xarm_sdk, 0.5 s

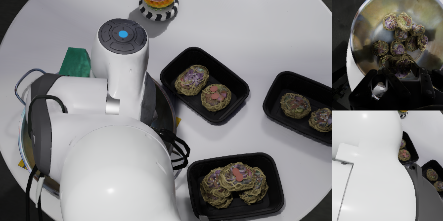R 595 -164 163, 14 9 -99, 71 -71 4, 56. Camera 141 -13 1105, 40 -25 -88, -53 -85 0
arm.set_servo_cartesian([594.9, -164.2, 162.8, 177.9, -9.5, 45.3])
arm.set_gripper_position(538)

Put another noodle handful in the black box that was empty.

arm.set_servo_cartesian([576.0, -212.7, 159.0, 177.6, -8.6, 46.4])
arm.set_gripper_position(164)
